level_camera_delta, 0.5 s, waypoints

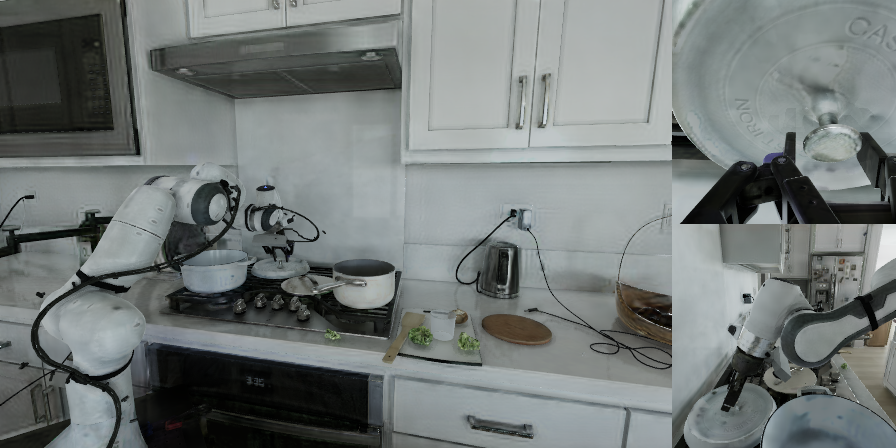R -234 385 1429, 8 90 42, -98 0 18, 46. Camera 476, 0 16 99, 100 1 0

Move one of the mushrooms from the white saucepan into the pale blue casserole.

R499505499499499500524
